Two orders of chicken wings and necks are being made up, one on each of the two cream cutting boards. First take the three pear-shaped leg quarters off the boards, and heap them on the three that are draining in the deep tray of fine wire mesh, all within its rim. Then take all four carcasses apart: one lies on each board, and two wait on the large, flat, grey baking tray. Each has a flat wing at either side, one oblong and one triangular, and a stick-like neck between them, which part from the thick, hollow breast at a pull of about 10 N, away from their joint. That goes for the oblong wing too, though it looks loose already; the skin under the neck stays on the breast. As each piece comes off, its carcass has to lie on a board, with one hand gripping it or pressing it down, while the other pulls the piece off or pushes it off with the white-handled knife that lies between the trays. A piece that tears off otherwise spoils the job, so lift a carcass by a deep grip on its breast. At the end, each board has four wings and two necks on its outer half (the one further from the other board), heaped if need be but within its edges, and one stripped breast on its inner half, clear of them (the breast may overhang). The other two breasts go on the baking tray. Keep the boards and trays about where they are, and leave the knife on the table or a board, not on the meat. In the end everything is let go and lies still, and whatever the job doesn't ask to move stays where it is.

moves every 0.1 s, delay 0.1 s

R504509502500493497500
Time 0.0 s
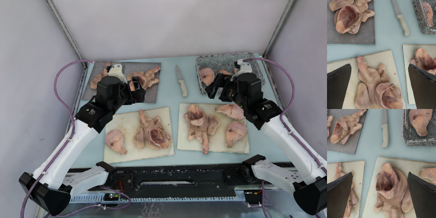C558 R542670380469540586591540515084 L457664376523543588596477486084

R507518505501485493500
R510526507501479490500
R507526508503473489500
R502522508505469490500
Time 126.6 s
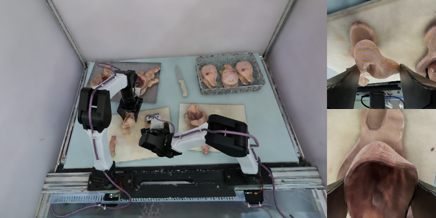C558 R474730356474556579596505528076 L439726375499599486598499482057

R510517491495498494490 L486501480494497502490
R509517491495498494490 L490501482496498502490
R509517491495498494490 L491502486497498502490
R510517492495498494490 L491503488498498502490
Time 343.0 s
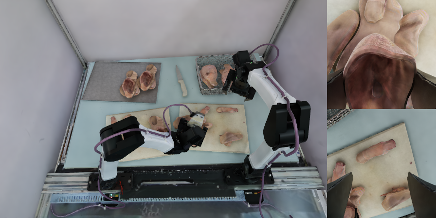C558 R573702390519591537588500453083 L520729360536555575589504455076

R474514498500505501500 L480524490495502512490
R466518498500507501500 L477526489495502513490
R463525497500510500500 L477526489495502513490
R466530496499513499500 L477526489495502513490
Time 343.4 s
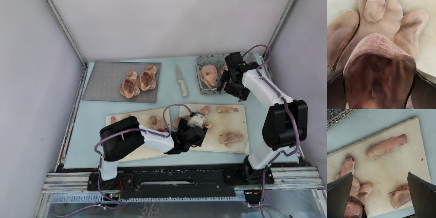C558 R562703389517591538588503453083 L520729360536555575589504455076

R471529496499513498500 L477525489494502513490
R470528497499514498479 L477526489494502513490
R470527497500514497479 L477525489494502513490
R471526498500514497485 L477526489494502513490
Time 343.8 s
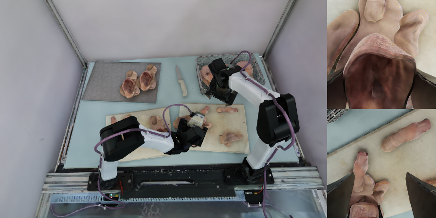C558 R551711388520592535584502446063 L520729360536555575589504455076

R470527499501514497500 L477525489494502513490
R473525501502514498500 L477526489494502513490
R476522504503514498500 L477526489494502513490
R484521505504511498500 L477526489494502513490
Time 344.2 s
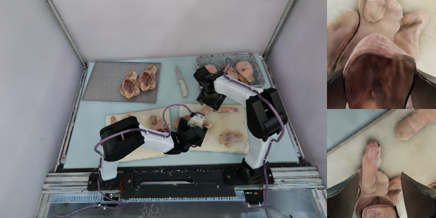C558 R541719386523592531580500440062 L520729360536555575589504455076

R492519506504508498500 L477525489495502513490
R498518505504506497500 L477525489494502513490
R503515503502505497500 L477525490495502513490
R505517499501503496500 L477525489494502513490
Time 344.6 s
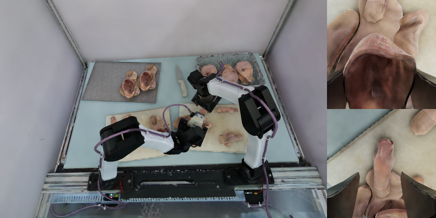C558 R536723388523592533576504435062 L520729360536555575589504455076

R507519497499503495500 L477526489494502513490
R507520496499502495500 L477526489494502513490
R507520496499502495500 L477525489494502513490
R508519495499502495500 L477526490494502513490
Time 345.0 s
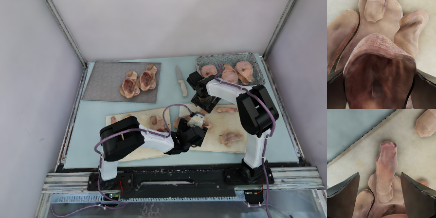C558 R536726388523592533576504435062 L520729360536555575589504455076

R507518495499502495500 L477525489495502513490
R507516496499502495500 L477525489495502513490
R507514496499501495500 L477525490494502513490
R508512495499501495500 L477525490494502513490
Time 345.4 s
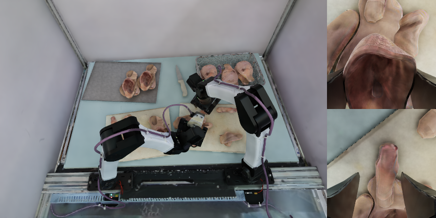C558 R536728388523592533575504434062 L520729360536555575589504455076

R508510494499501495500 L477525489494502513490
R508509494499501495500 L477525489494502513490
R508509494499501495500 L477525489495502513490
R508509494499501495500 L477525489495502513490
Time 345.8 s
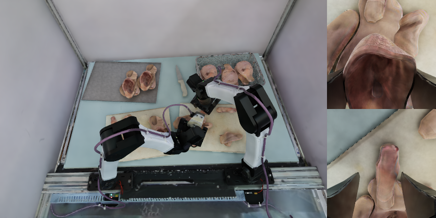C558 R536729388523591533575505434062 L520729360536555575589504455076

R507508495498501496500 L477526490494502513490
R505505497499501497500 L477525489494502513490
R503502499 L477525489494502513490
R502500499 L477525490494502513490
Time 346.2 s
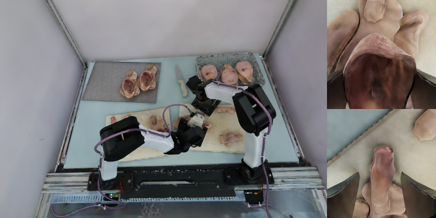C558 R538731387527591532575501434062 L520729360536555575589504455076

L477525489494502513490
L477525489495502513490
L477525489494502513490
L477525489494502513490
L477525490494502513490
L477525489494502513490
L477525489494502513490
R500500499499500500460 L477525490494502513490
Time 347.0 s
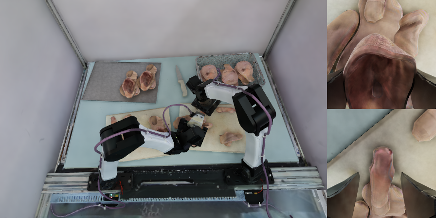C558 R538731387527591533575501434062 L520729360536555575589504455076

R500500499499500500460 L477525489494502513490
R500500499500500500461 L477525489494502513490
R499500500500500501480 L477525489494502513490
R499500500500500501481 L477525489494502513490
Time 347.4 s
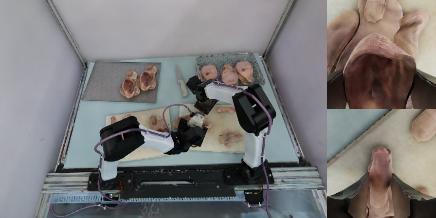C558 R538731387528590532574501433031 L520729360536555575589504455076

R499500500500500501481 L477525489494502513490
R512495512504502496490 L475527489494502514490
R525490524509505491490 L472529488494502516490
R542484536515509485490 L467533485493502519490
R556477547521512480490 L461538483492502522490
R582465560529518471490 L458540482492502523490
R607453571536525461490 L454542480491502525490
R574462549526517473490 L472528488494502516490
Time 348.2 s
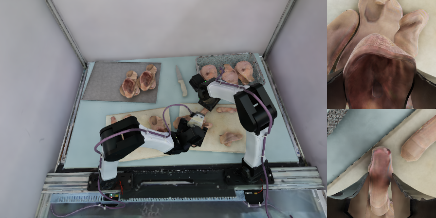C558 R550728395542582539568500427031 L520729360536555575589504454076

R527474524513506486490 L489515494496501507490
R499484512506499495490 L488515494496501507490
R493488509504498498490 L486518493496501508490
R498488510504499498490 L485518493496501508490
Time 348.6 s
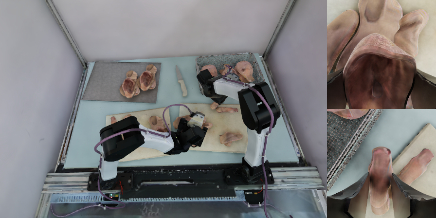C558 R562724402557569544561500421031 L520729360536555575589504454076

R502488510504500498490 L485518493496501508490
R502488510504500498490 L485518493496501508490
R502488510504500498490 L486518493496501508490
R502488510504500498490 L485518493496501508490
R502491507503500498490 L485518493496501508490
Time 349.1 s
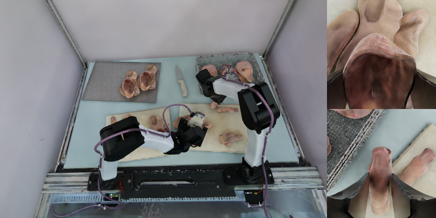C558 R561722403557568545562501421031 L520729360536555575589504454076

R502494504 L486518493496501508490
R502497502 L486518493496501508490
R501498501 L486518493496501508490
L485518493496501508490
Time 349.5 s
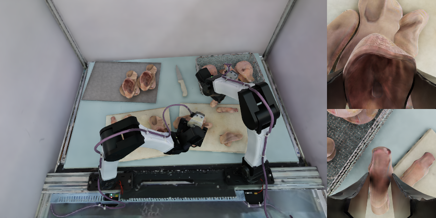C558 R561721404558567546562500421031 L520729360536555575589504454076

L486518493496501508490
L485518493496501508490
L485518493496501508490
L486518493496501508490
L486518493496501508490
L485518493496501508490
L485518493496501508490
L485518493496501508490
R501495486500505504490 L486518493496501508490
R503491472499509507490 L485518493496501508490
R505489463498512508490 L485518493496501508490
R507489451495514510490 L485518493496501508490
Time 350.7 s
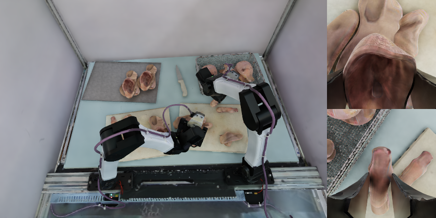C558 R562717402559567545558504418031 L520729360536555575589504454076

R507495443492515511490 L486518493496501508490
R506503441490514511490 L485518493496501508490
R506506437489515512490 L485518493496501508490
R505508435488516512490 L485518493496501508490
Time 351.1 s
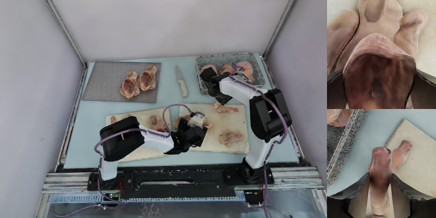C558 R564712391558572538546509412031 L520729360536555575589504454076

R504509439488515512490 L485518493496501508490
R504511438488515512490 L485518493496501508490
R504514436488516512490 L485518493496501508490
R504515438488515512490 L485518493496501508490
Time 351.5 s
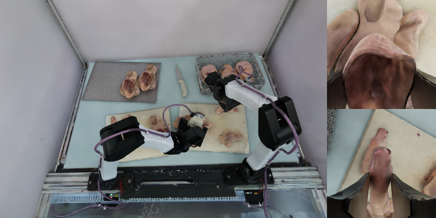C558 R566711378555579529534510407031 L520729360536555575589504454076

R504517437488516512490 L485518493496501508490
R504519437488517512490 L485518493496501508490
R503520439488516512490 L485518493496501508490
R503522442488515511490 L485518493496501508490
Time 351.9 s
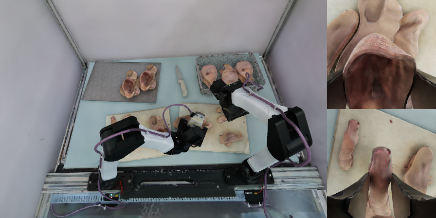C558 R567713366550584521523510403031 L520729360536555575589504454076

R503523449488514510490 L485518493496501508490
R503523454488513509490 L485518493496501508490
R502522459488512508490 L486518493496501508490
R501517467489509506490 L485518493496501508490
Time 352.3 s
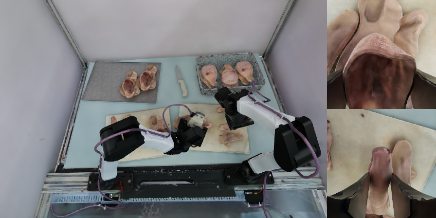C558 R568717356545588514513509401031 L520729360536555575589504454076

R499517472490507505490 L485518493496501508490
R499518476491505503490 L485518493496501508490
R500520477491505503490 L485518493496501508490
R499520479492504503490 L485518493496501508490
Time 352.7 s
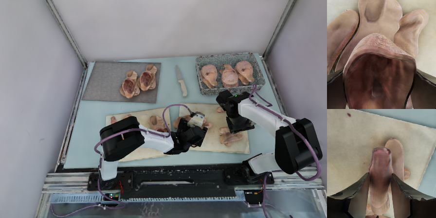C558 R569719353544589510509507401031 L520729360536555575589504454076

R498520482493504503490 L485518493496501508490
R498520482493503503490 L485518493496501508490
R498518482493503503490 L485518493496501508490
R498515483492503503490 L485518493496501508490
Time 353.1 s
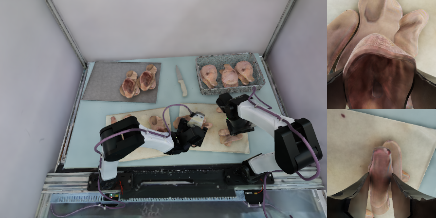C558 R569722352544589510508507401031 L520729360536555575589504454076

R498513483492503503490 L485518493496501508490
R498512483492503503490 L485518493496501508490
R498511482492503502490 L485518493496501508490
R499511482491503502490 L485518493496501508490
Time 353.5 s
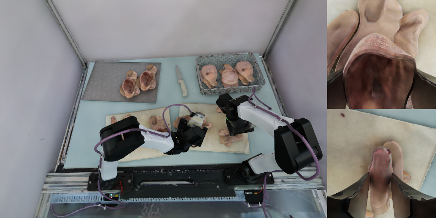C558 R569723352543590510508507401031 L520729360536555575589504454076

R499510483492503502490 L485518493496501508490
R500507486493502501514 L485518493496501508490
R501504490495501500513 L485518493496501508490
R502502491496501500511 L485518493496501508490
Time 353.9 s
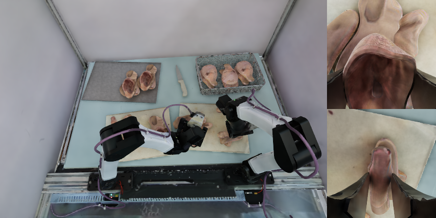C558 R568725350541591506506504400043 L520729360536555575589504454076

R502502493497500499500 L485518493496501508490
R502501495 L485518493496501508490
R502501496 L485518493496501508490
R502500496 L485518493496501508490
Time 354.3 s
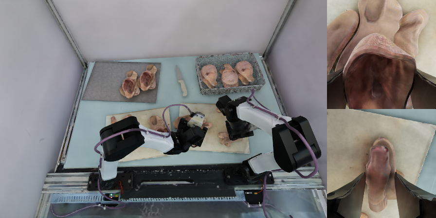C558 R568725349541591504505502400043 L520729360536555575589504454076

R502500497 L485518493496501508490
R502500497 L485518493496501508490
R501500498 L485518493496501508490
L485518493496501508490
L485518493496501508490
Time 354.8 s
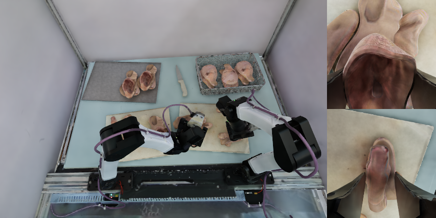C558 R568726348542591503505501400043 L520729360536555575589504454076

L485518493496501508490
L485518493496501508490
L485518493496501508490
R500485501 L480521493496500511490
R500470501 L475524493495500514490
R500465501 L473525493495500514490
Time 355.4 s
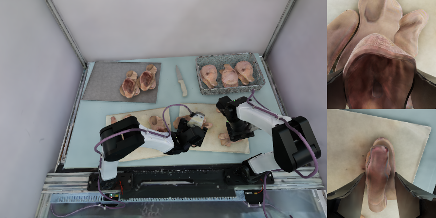C558 R569725347542591501505499400043 L520729360536555575589504454076

R498470506503500501500 L473525493495500514490
R498481507504500501500 L474525493495500514490
R486485515503499508500 L473525493495500514490
R473483525504498516500 L473525493495500514490
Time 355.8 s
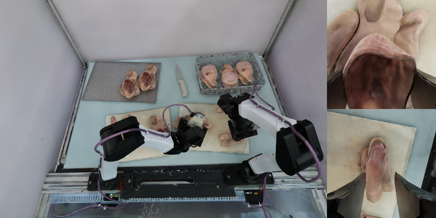C558 R569719344543590498505495400043 L520729360536555575589504454076

R461481534504497523500 L473525493495500514490
R456483537503497527500 L473525493495500514490
R454489536503496528500 L474525493495500514490
R453494537504496529500 L474525493495500514490
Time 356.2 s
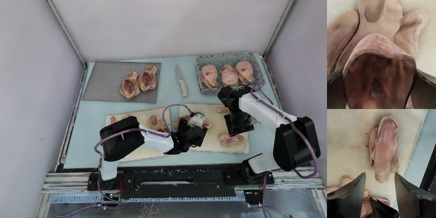C558 R560715350526596495507493400043 L520729360536555575589504454076

R451501539505496530540 L473525493495500514490
R451505542506496531540 L473525493495500514490
R451509545508496532529 L473525493495500514490
R452511546509496533500 L473525493495500514490
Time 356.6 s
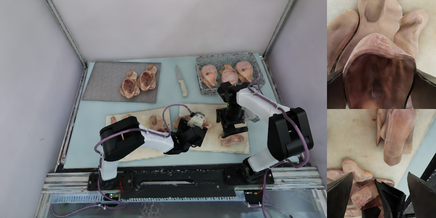C558 R550719354503599489511489401083 L520729360536555575589504454076

R459515541510497527500 L473525493495500514490
R467519534510498520500 L474525493495500514490
R476513526510498513500 L473525493495500514490
R480512522511499509500 L473525493495500514490
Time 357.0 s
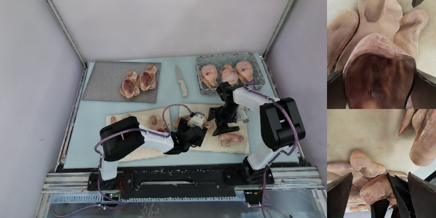C558 R543725358487598488513490401083 L520729360536555575589504454076

R482510522511499508500 L473525493495500514490
R483512519510500506500 L473525493495500514490
R484508518509499506500 L474525493495500514490
R481507516508499506500 L474525493496500514490
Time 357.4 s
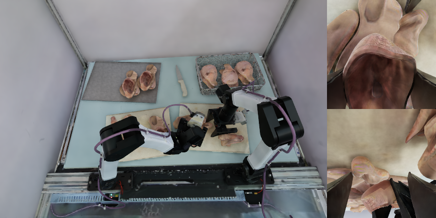C558 R541729360484598492513494401083 L520729360536555575589504454076

R479504513506500505500 L473525493496500514490
R479501513506500505500 L473525493496500514490
R479500512506501505500 L474525493496500514490
R480500512506501505500 L474525493495500514490
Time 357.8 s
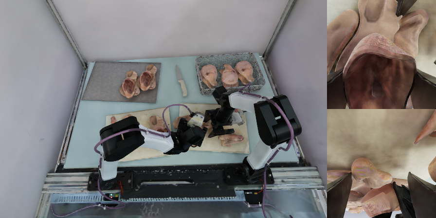C558 R538732360484598493515495401083 L520729360536555575589504454076

R481499511506502505500 L473525493495500514490
R482499511505501505500 L473525493496500514490
R484498511505501505500 L473525493496500514490
R486497512505501504500 L473525493495500514490
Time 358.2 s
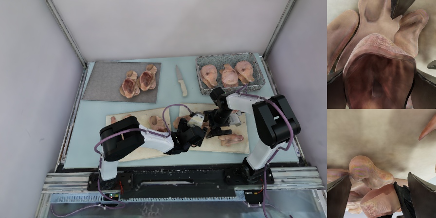C558 R536732359484598493515496401083 L520729360536555575589504454076

R487497512505501504500 L473525493495500514490
R488497512505501504500 L474525493496500514490
R489497512505500504500 L473525493496500514490
R489497512505500504500 L473525493496500514490
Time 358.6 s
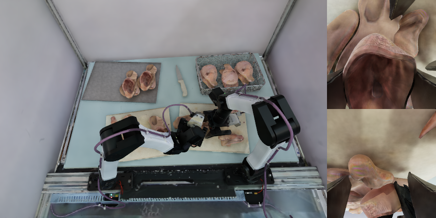C558 R536732359484598493514496401083 L520729360536555575589504454076

R490497512505500504500 L473525493496500514490
R491497511504500504500 L473525493495500514490
R494497509503501503500 L474525493495500514490
R497497507 L473525493496500514490
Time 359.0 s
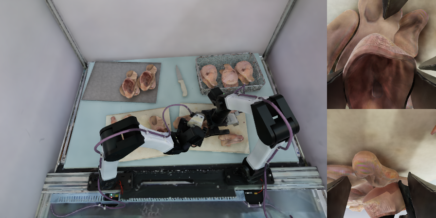C558 R533732361481598496515499401083 L520729360536555575589504454076

R499497505 L473525493496500514490
R500497503 L473525493495500514490
R500497503 L473525493495500514490
R500497502 L473525493495500514490
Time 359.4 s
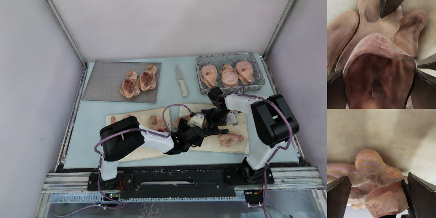C558 R533732362480598497514500401083 L520729360536555575589504454076

R501498502 L473525493496500514490
R501498501 L474525493495500514490
L474525493495500514490
L473525493495500514490
L473525493495500514490
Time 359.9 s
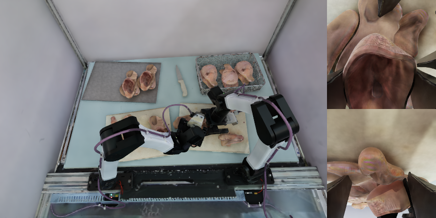C558 R532732362480598498514500401083 L520729360536555575589504454076

R501500498 L473525493495500514490
R501500498 L473525493495500514490
R501500498 L473525493495500514490
L473525493495500514490
L473525493496500514490
L473525493495500514490
L473525493495500514490
L473525493495500514490
R500500500500499500460 L473525493495500514490
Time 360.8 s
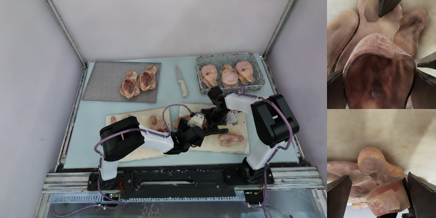C558 R532732362480598497514500401083 L520729360536555575589504454076

R500500500500499500460 L474525493496500514490
R500500500500499500466 L473525493495500514490
R500500502501500500481 L473525492495500514490
R500500502501500500481 L473525492495500514490
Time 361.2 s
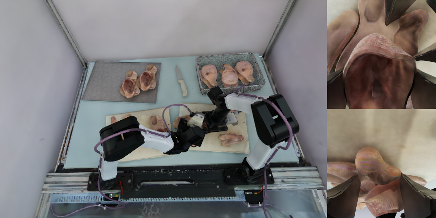C558 R533732362480598496514499401057 L520729360536555575589504454076

R500500502501500500481 L474525492495500514490
R516498509504502492490 L471527492495499516490
R533496517506505485490 L468528492495499517490
R553494523508508476490 L461532492495499520490
R572493528510511468490 L454536491495498524490
R601491534513515456490 L450537490495498526490
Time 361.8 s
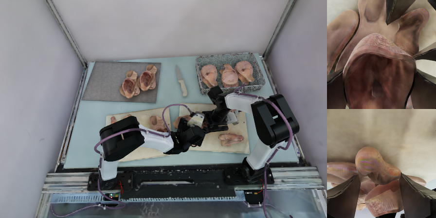C558 R538731364487599499512501401057 L520729360537555575589503454076

R617491531514517449490 L447538490495497527490
R575491513507510465490 L468527491495499517490
R533489501502503482490 L488515493496501508490
R509490497500499493490 L488516493496501508490
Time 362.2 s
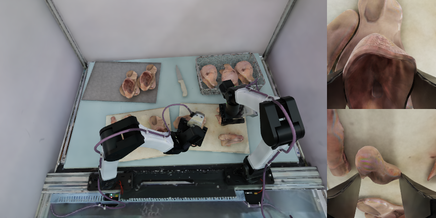C558 R561730372521597509500509400057 L520729360537555575589504454076

R502492498500499497490 L484518493496500509490
R502493500501499497490 L484518493496500509490
R502494501501500497490 L484518493496500509490
R502494502502500497490 L484518493496500509490
